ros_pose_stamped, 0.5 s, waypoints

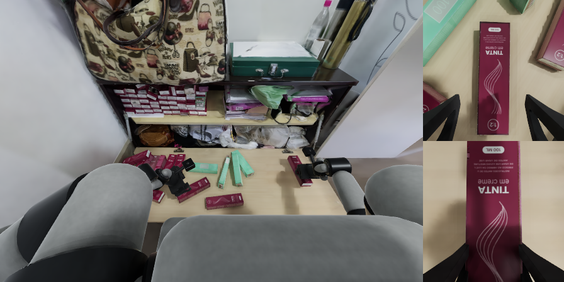R 470 -389 73, 47 0 -88, 2 -100 0, 42. L 392 180 103, 25 -44 -87, -85 -53 2, 66. Base. Camera 65 61 719, 70 0 -72, 0 -100 0
right_pose: {position: {x: 0.4696, y: -0.3886, z: 0.0731}, orientation: {x: -0.971, y: -0.009, z: -0.241, w: 0.000}}
right_gripper: {position: 0.0417}
left_pose: {position: {x: 0.3919, y: 0.1803, z: 0.1025}, orientation: {x: 0.845, y: -0.468, z: 0.221, w: 0.135}}
left_gripper: {position: 0.0665}
base: {forward: 0.0000, left: 0.0000, turn_left: 0.000}

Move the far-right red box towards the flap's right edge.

right_pose: {position: {x: 0.4674, y: -0.4203, z: 0.0591}, orientation: {x: -0.970, y: 0.006, z: -0.242, w: 0.003}}
right_gripper: {position: 0.0364}
left_pose: {position: {x: 0.3971, y: 0.1675, z: 0.0686}, orientation: {x: 0.843, y: -0.476, z: 0.213, w: 0.133}}
left_gripper: {position: 0.0663}
base: {forward: -0.0001, left: 0.0000, turn_left: 0.000}
